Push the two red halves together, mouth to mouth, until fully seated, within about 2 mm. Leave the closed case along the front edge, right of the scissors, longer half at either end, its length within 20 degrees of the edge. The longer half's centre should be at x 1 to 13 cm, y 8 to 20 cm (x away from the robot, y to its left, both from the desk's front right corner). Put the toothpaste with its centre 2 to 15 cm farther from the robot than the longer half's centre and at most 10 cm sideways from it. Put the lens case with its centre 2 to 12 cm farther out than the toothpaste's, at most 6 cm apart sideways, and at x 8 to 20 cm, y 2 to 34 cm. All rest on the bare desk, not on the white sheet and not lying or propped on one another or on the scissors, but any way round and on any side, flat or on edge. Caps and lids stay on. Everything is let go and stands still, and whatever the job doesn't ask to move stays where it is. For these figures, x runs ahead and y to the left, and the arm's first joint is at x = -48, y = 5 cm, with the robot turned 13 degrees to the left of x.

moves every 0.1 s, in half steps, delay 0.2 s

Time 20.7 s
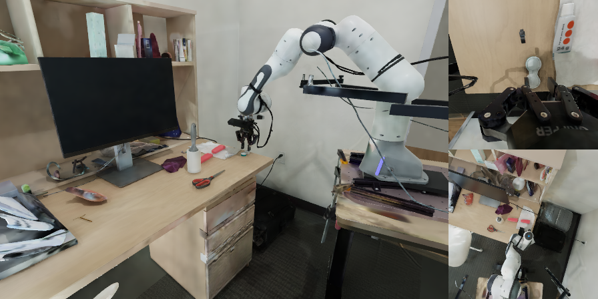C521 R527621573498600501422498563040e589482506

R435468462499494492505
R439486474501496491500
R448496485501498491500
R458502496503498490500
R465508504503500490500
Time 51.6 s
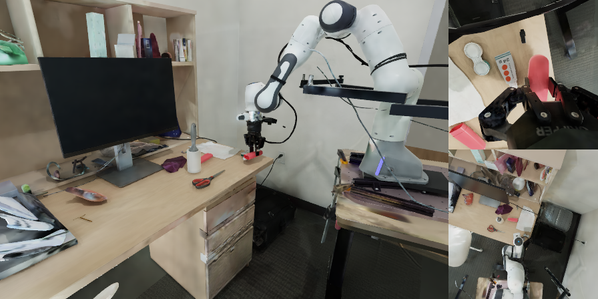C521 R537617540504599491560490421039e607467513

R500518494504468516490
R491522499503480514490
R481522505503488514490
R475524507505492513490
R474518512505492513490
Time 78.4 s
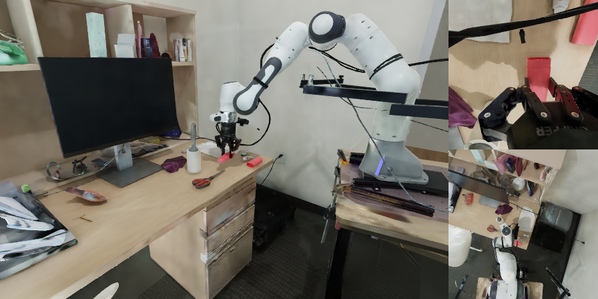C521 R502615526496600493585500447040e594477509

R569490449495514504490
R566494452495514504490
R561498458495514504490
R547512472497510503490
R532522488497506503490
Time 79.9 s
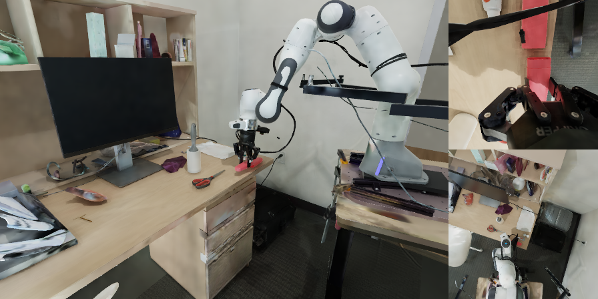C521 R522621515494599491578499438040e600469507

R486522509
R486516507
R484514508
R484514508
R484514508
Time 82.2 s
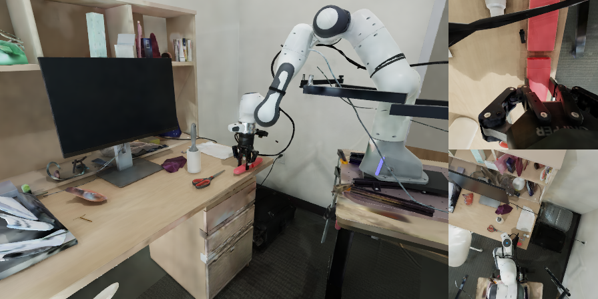C521 R521625516493599490579500438040e597473509

R512502508
R513502506
R510502503
R508502499
R508500497
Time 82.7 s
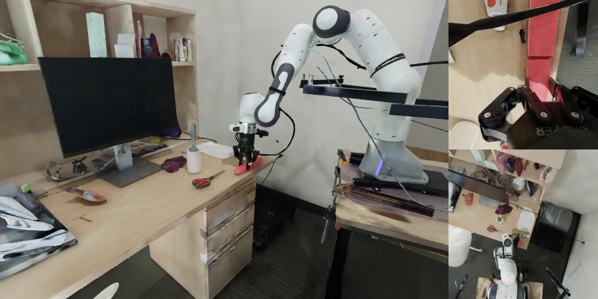C521 R522626518493599491578500438040e597473509

R508500497
R508500497
R506500498
R504498499
hold
R501496502
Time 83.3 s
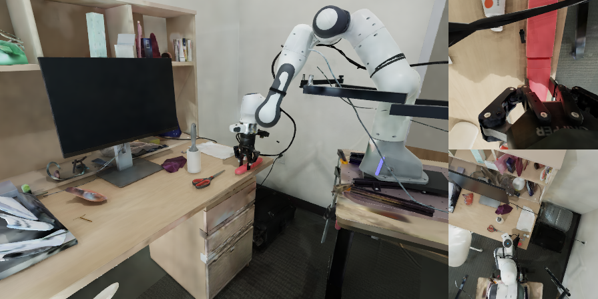C521 R523626518493599491578500437040e598473509

R501496502
R501496502
hold
hold
hold
hold
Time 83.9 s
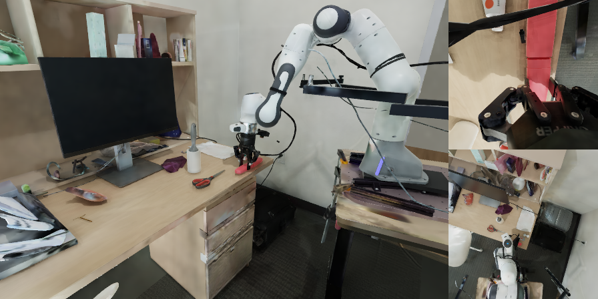C521 R523626518493599491578500438040e598472509

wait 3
R502502499
R503502501497502499490
hold
R503502501
R503502501
R504502500
R504502500
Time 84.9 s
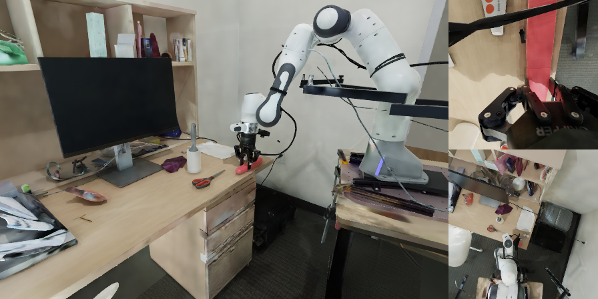C521 R523626519493599491578500437040e598472509

R505502502
R503502503
R503500503
R503500503
R505500502
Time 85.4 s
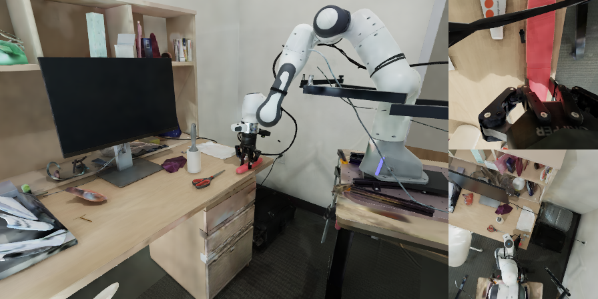C521 R524626520493599491577500437040e599472510

hold
hold
hold
R499500496
hold
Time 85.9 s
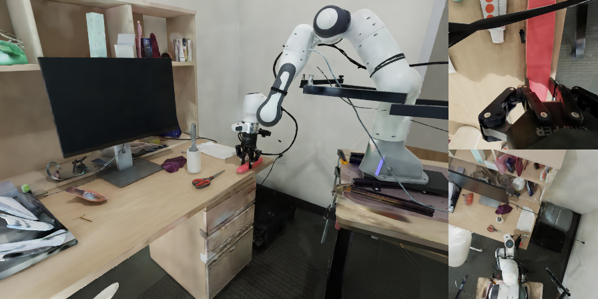C521 R525626521493599491577500437040e599472511

hold
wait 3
R506504504505500496490
R509506507508500493490
R514502516515500488490
R517496522520500484490
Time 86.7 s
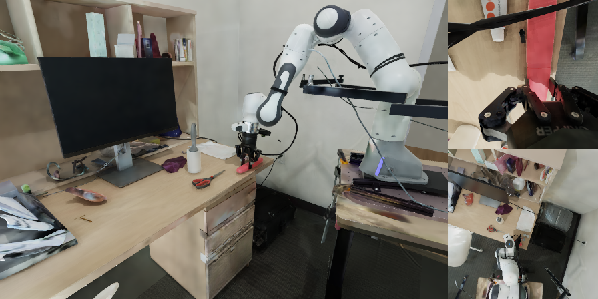C521 R525626521493599491578500437040e599472510

R519490527523502483490
R517484530525502482490
R517480534525504482490
R516478537525504482490
R510470533520504486490
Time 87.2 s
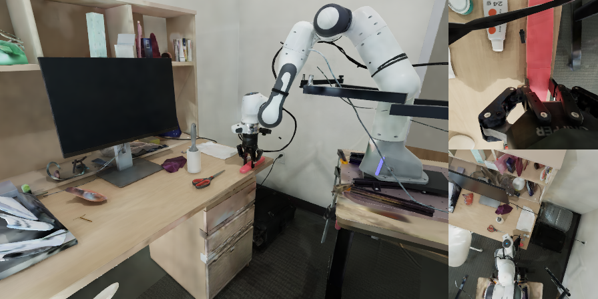C521 R529626523501600500579499439040e597471504

R507462530516504492490
R501454525509504497490
R501450521506504500490
R504462516504504500490
R505474509
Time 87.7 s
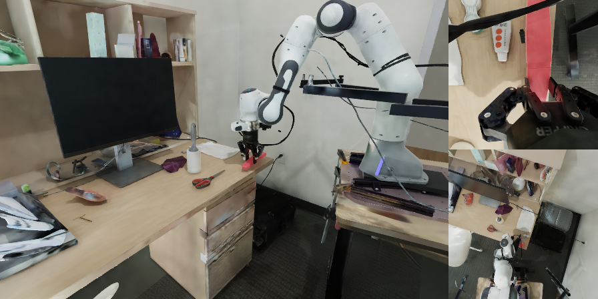C521 R531621528507599508579499439040e597467499

R508486504
R507494502
R504496500
R503496501
R501496502
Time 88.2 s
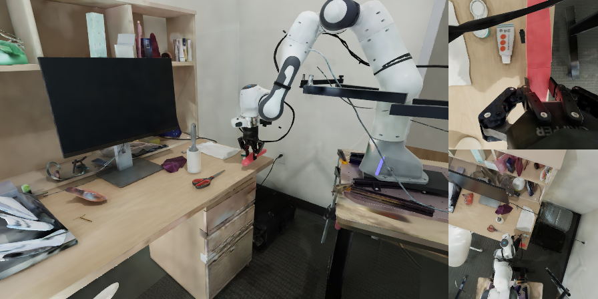C521 R531617529507599509578500438040e599465499

R501496502
R501496502
hold
hold
hold
hold
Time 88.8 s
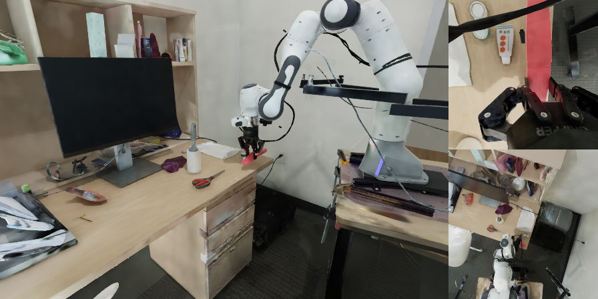C521 R531617529507599509578500437040e599465498

hold
R507502478499484498490
R514502458497468499490
R520502439496454500490
R522500428494446502490
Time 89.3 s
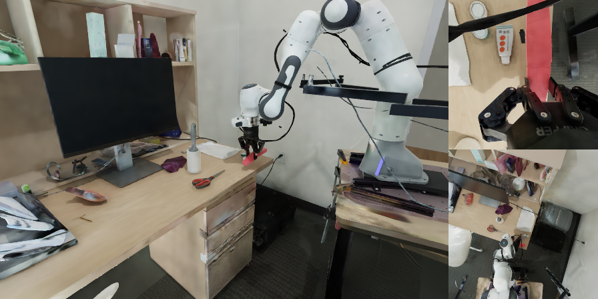C521 R532617529507599510578500438040e599465498

R521498424493444505490
R521498424491442505490
R519498425492440507490
R517498425492440507490
R517498425494440507490
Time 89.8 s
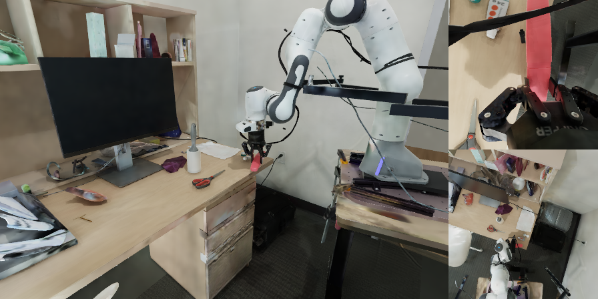C521 R537618517508599510593496463040e601462495

R519498425494440507490
R516498424494440507490
R516496424492440507490
R516496424492440507490
R515496424494440507490
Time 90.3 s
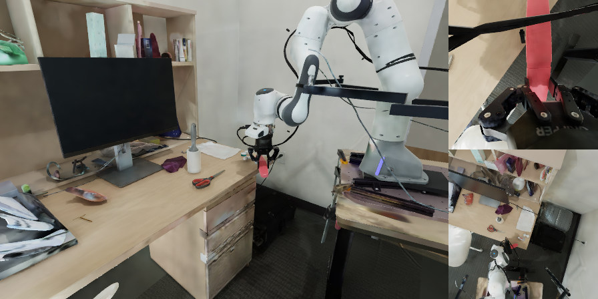C521 R543618502504599510600496502040e603459492

R514496422495440508490
R513496420495440508490
R515496420494440507490
R515496424494440507490
R513496427494442507490
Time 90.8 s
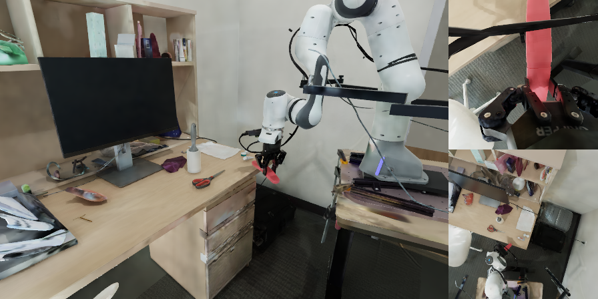C521 R548619489500600509593496537040e604457489

R513496425495442508490
R511504432496444508490
R509512437496446506490
R499536456496464506490
R489558470493480505490
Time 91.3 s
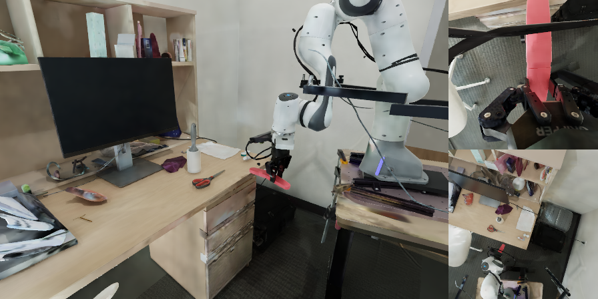C521 R552619476496599509574497567040e603457484

R485558482491492503490
R476570487490496502490
R471572490490498502490
R468570488492498503490
R466560489492500503490
